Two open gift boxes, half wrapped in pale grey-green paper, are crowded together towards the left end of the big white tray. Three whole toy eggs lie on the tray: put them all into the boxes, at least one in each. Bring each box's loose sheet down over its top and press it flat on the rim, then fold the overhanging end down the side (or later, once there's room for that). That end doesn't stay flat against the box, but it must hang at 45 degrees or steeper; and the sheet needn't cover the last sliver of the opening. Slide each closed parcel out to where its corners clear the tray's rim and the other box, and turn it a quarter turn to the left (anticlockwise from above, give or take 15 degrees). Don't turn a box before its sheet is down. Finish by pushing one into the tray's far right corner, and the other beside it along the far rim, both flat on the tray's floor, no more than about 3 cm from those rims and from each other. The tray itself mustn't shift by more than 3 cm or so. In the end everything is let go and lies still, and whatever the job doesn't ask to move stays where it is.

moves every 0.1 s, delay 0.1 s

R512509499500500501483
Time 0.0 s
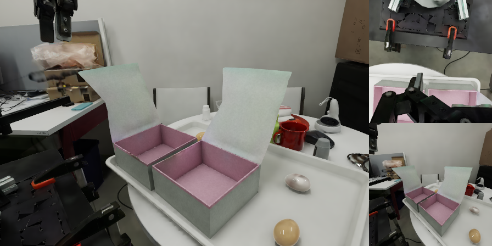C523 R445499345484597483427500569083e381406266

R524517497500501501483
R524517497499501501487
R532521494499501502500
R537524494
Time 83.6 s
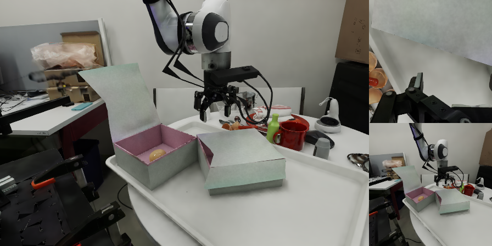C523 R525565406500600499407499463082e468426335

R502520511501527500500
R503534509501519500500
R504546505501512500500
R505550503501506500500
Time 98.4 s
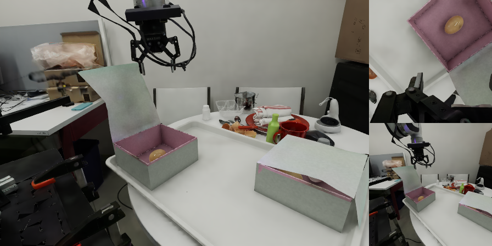C523 R480525411503600496401502489082e432398323

R477480516500486496500
R473478519500485496500
R479481515500488496500
R477482516500488496500
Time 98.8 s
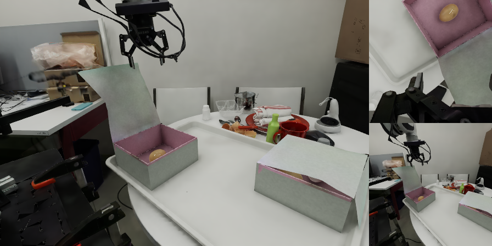C523 R471520418505600498403504478082e429397323

R476482517500487495500
R472481519500485495500
R478484515500487495500
R477485515499487495500
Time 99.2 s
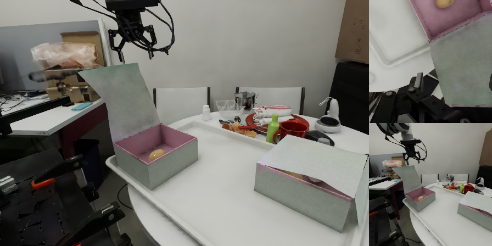C523 R462516425506600500406506468082e426397323

R476486515499486495500
R472486519499484495500
R478488515499487495500
R475495513498485496500
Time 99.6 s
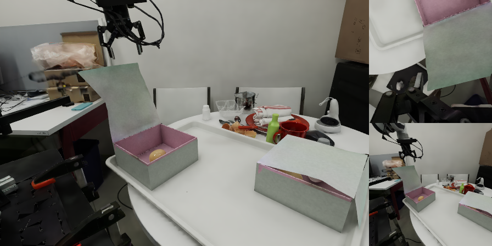C523 R452512431508600502410508457082e424397324

R472502512497483496500
R467507513496481496500
R471520505494482497500
R478529498492484498500
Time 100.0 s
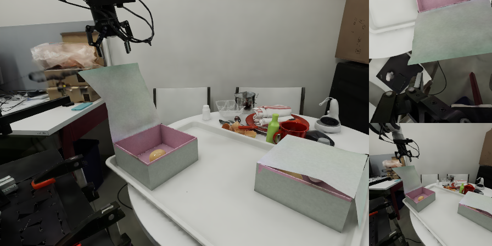C523 R442512435510599502417509445082e423397325

R486533492492487499500
R492532491492489499500
R497523494495491499500
R499518493496492498500
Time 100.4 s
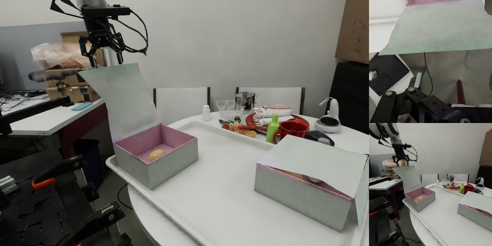C523 R435521433509600496423504436082e425399330

R501515493496493498500
R501513493497494498500
R501513492497494498500
R501512492497495498500
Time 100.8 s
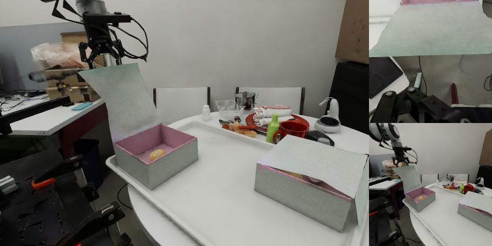C523 R435525431508599493425501434082e426400332

R501511492497495498500
R502511492497495497500
R502510492498494497500
R502509493498495497500
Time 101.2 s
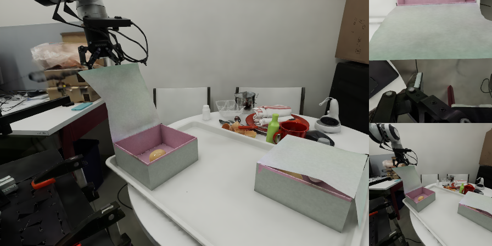C523 R434528430508599490426499432082e427401333

R503506495499495498500
R503504496499496498500
R504503497500496497500
R504502497500496497500
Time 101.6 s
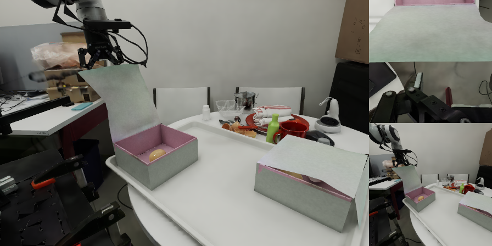C523 R434529429508599489427498432082e427402334

R504502497500496497500
R503502498500497498500
R502501499
hold
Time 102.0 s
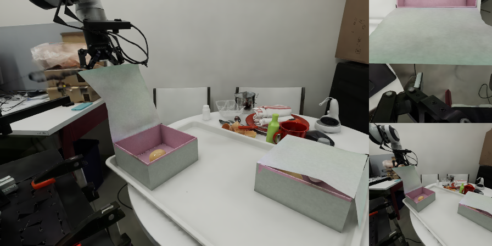C523 R434530428510599489429499430082e427402334

hold
hold
hold
R511496490
R521493480
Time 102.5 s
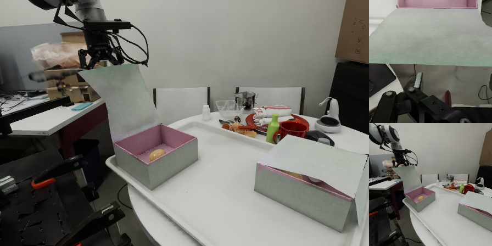C523 R435530428510599489429499429082e427401333

R520492479
R524489473
R525487469
R528485465502501503500
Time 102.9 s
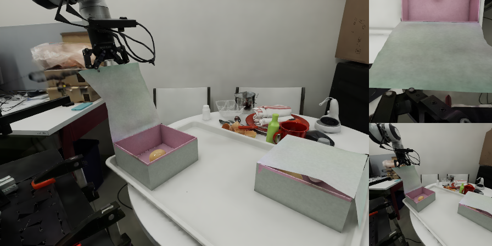C523 R441529423512599488430500428082e426400330

R523487470502502503500
R524488468503502503500
R525490467503502503500
R528491463503501503500
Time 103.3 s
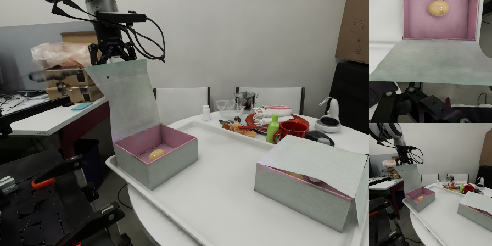C523 R450526415510599489430500428082e424397323

R523492470503501503500
R523495469503501503500
R524499468503502503500
R528502465503502503500
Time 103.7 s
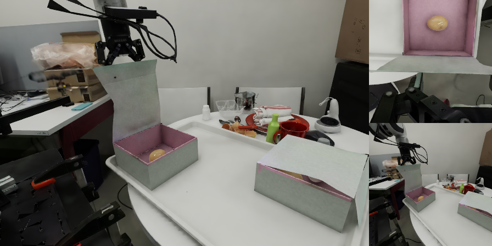C523 R458525406509599491431499428082e421395318

R523501472503502503500
R523505472503502503500
R523508472504502503500
R526511468504501503500
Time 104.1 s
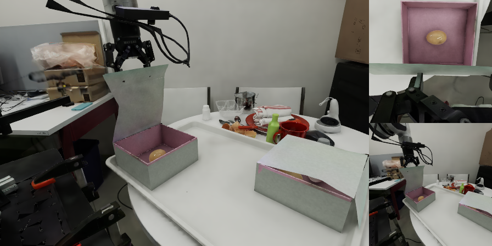C523 R467527397507599492430499428082e421394314

R521509474503502503500
R522513474503502503500
R522516475503502503500
R524521473504502503500
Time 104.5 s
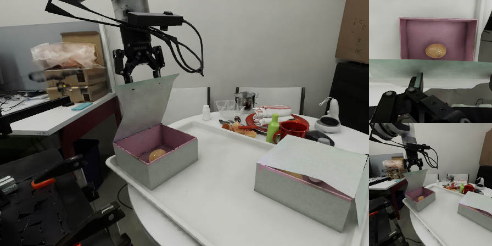C523 R475531389506600494430499428082e422394313

R520519479503502503500
R519525480503502504500
R520529482503502504500
R522535481503502504500
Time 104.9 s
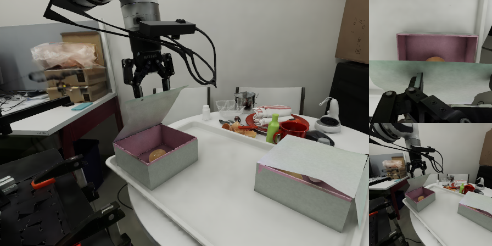C523 R481536381505600496430500428082e425394313

R518530485503502504500
R517534486502502503500
R517537487502501503500
R518542486502501503500
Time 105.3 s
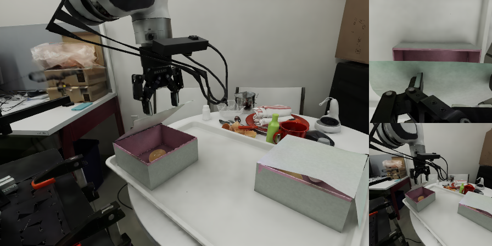C523 R486545375502600498430500429082e433397316

R515535488502501502500
R514538490
R513542493
R513542495
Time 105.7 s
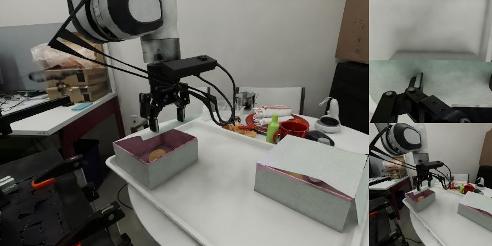C523 R490555371501600499430500429082e441400320

R512547497
R511551500
R509543503
R505544506
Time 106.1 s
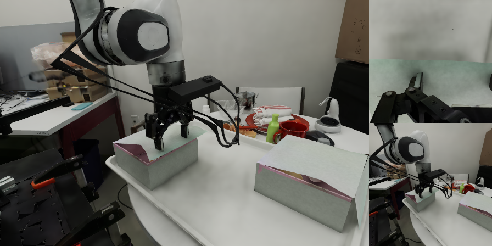C523 R492566368501600500431500428082e450406325

R503545509
R501545511
R499546512
R500535511
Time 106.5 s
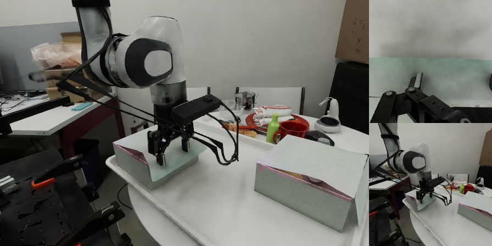C523 R491577369500600500431500428082e457414332

R502524509
R503514507
R504507506
R504505505
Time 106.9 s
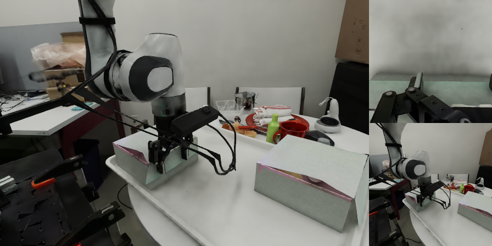C523 R491584370500600499431500428082e460419336

R503504504
R510493496
R516480488
R516458487498501499500
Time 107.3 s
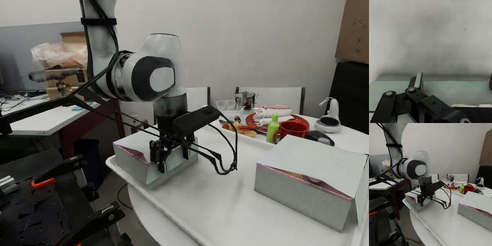C523 R492584370501600500430500429082e460419336

R513437486496501498500
R491429503494500497500
R469429519493500497500
R453446526494500498500
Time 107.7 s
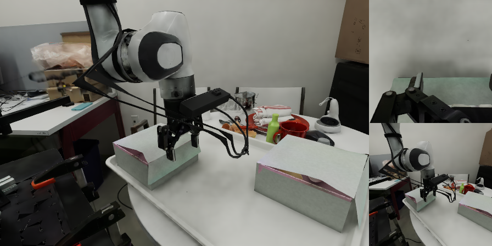C523 R498571371504600498429501430082e455412331

R447464527496500500500
R450478522497500501500
R465488510497501501500
R468494509498501502500
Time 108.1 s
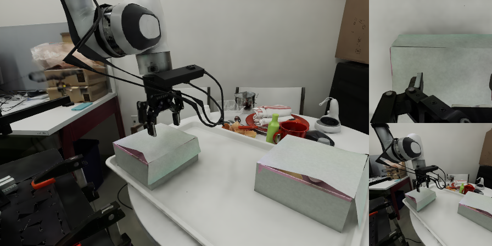C523 R485561383506600496430501429082e443405330

R466497512499501502500
R461499517500501503500
R466499514
R465502516500501503500
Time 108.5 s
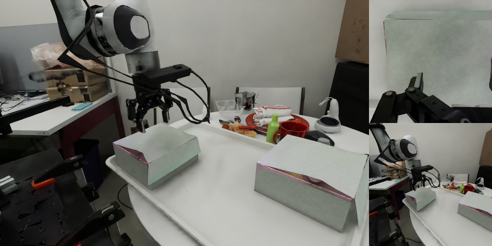C523 R476561389506600496430502429082e440405332

R464505518499501503500
R460507522500501504500
R467507519500501503500
R467507522500502503500
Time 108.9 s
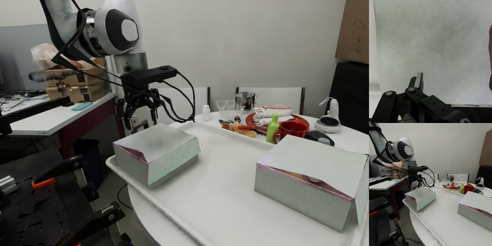C523 R466562395505600497430501428082e438405335

R468507523500502503500
R468507524501502503500
R470507522501502504500
R478506516501502503500
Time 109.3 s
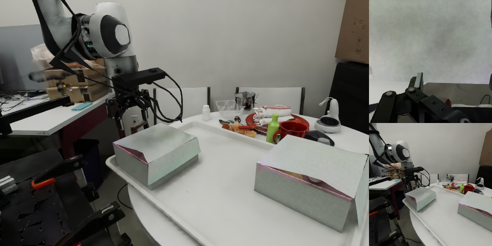C523 R457564402504600498430501428082e436407339

R482505513501502503500
R484505511501502503500
R484504511501502503500
R485503510501502503500
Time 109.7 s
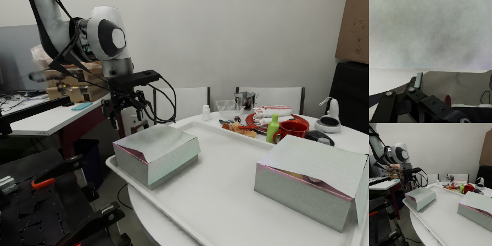C523 R453565405502600499430501428082e436408341

R486503509
R487502508
R487502508
R487502508
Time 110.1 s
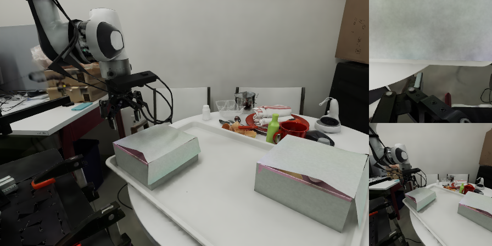C523 R450566408502600499430501428082e435409343

R488502507
R490501505
R493501503
R494500502
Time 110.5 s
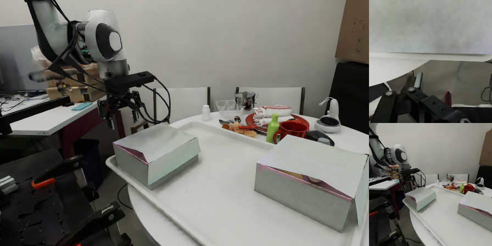C523 R448566409502600500430501428082e435409344

R495500501
R495500501
R496500501
R497500500
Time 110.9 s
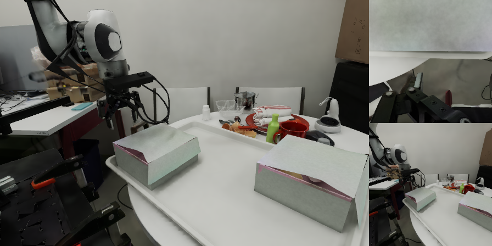C523 R447566410501600500429501430082e435410344

hold
hold
R502500499
R502500499
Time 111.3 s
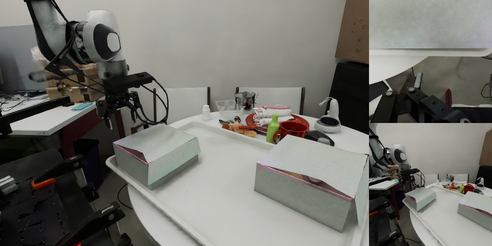C523 R446566410500600500429500430082e435410344

R502500499
R501500498
hold
hold
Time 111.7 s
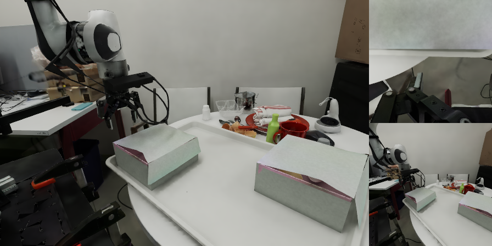C523 R447566410500600500429500430082e435410344

hold
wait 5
R501514500
R501529500
R502529500
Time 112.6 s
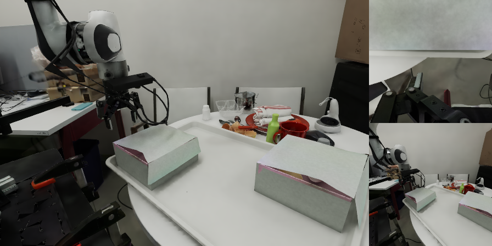C523 R446567409499600499429499430082e435410345

R506538501501499499500
R509543500502498499500
R508536502503498498500
R514527493503497498500
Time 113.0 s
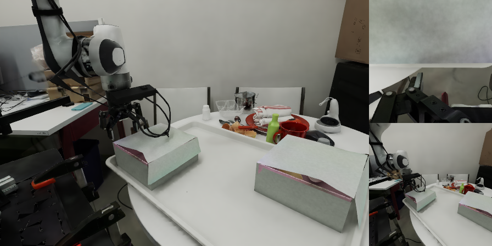C523 R447577407498600497429497430082e438416350

R520516486503495498500
R527507476502491497500
R530502469503489498500
R532499462503487498500
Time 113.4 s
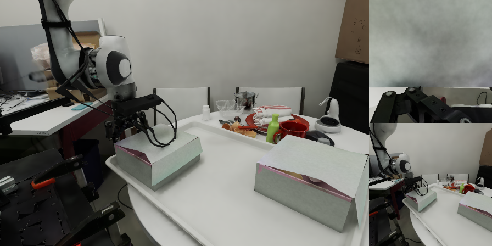C523 R452583403499600497432497427082e442420352

R533498459503487499500
R533496458503487499500
R533495457502486499500
R532495457502483499500
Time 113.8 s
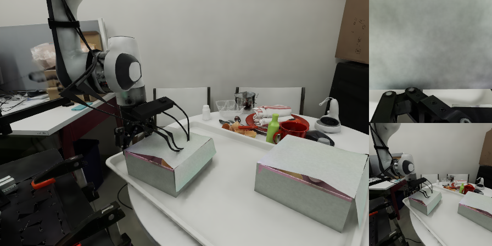C523 R462584393499600498442498419082e448419348

R500500500500500500500
R500500500500500500500
R494500505
R496500504
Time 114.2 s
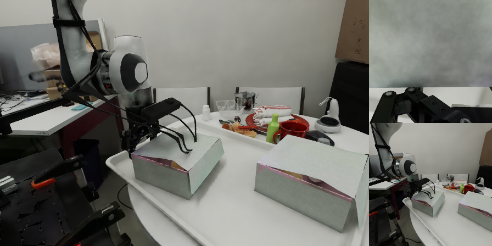C523 R466583389499600498446498416082e451419346

R498501502
R498501502
R498501502
R501495499501500499500
R504488496502498498500
R511488487502493498500
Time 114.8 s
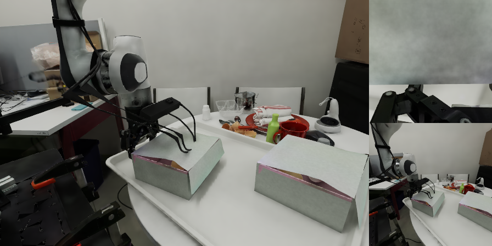C523 R465583390499600498446498416082e451419345

R518489478502488498500
R525490469502484499500
R528491465502482499500
R529491465502482499500
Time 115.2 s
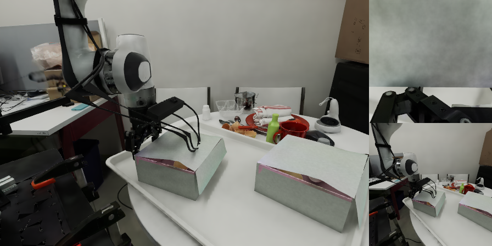C523 R470583385499600498454498411082e453418343

R528490468502481499500
R526490473503482499500
R525490477503484499500
R515491485503488500500
